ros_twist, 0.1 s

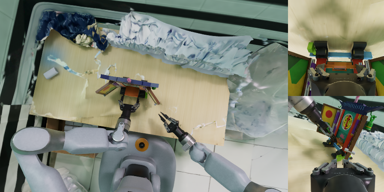R 433 -84 92, 57 77 -28, 81 -49 33, 16. L 521 111 80, 81 -2 -58, 2 100 -1, 84. Camera 473 15 987, 6 2 -100, 15 -99 -1

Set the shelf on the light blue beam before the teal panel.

right_twist: {linear: {x: 0.000, y: 0.000, z: 0.000}, angular: {x: 0.00, y: 0.00, z: 0.00}}
right_gripper: {position: 0.016}
left_twist: {linear: {x: -0.001, y: -0.001, z: -0.008}, angular: {x: -0.01, y: -0.12, z: 0.00}}
left_gripper: {position: 0.043}
